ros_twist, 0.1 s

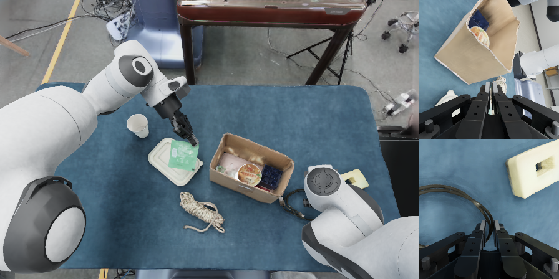R 362 -439 50, -4 -43 -90, 0 -90 43, 11. L 538 6 174, -61 -57 -56, -70 4 72, 2. Camera 252 -42 870, 39 -1 -92, 2 -100 1

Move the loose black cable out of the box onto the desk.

right_twist: {linear: {x: 0.000, y: 0.003, z: 0.002}, angular: {x: 0.00, y: 0.00, z: 0.00}}
right_gripper: {position: 0.027}
left_twist: {linear: {x: 0.000, y: 0.000, z: 0.000}, angular: {x: 0.00, y: 0.00, z: 0.00}}
left_gripper: {position: 0.000}
